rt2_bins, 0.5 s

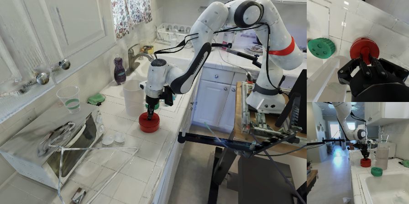R 593 339 75, 14 3 -99, -29 96 -1, 27. Camera 321 1041 780, 26 -74 -62, -94 -33 0

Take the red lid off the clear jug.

0 128 128 128 128 128 128 83
